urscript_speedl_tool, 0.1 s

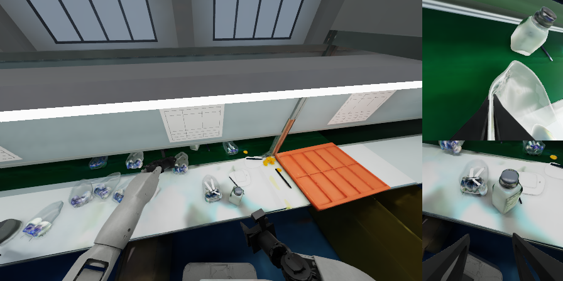R 156 604 137, -32 62 71, 91 0 41, 59. L -248 698 523, 29 58 76, 94 -33 -10, 5. Base. Camera 740, 0 70 71, 100 0 0

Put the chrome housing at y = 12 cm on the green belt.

speedl(in_tool([0.000, 0.000, 0.000, 0.00, 0.00, 0.00]), a=5) # right
rq_move(90) # right
speedl(in_tool([0.090, -0.037, 0.084, 0.11, 0.11, -0.12]), a=5) # left
rq_move(255) # left
set_base([0.000, 0.000, 0.00])
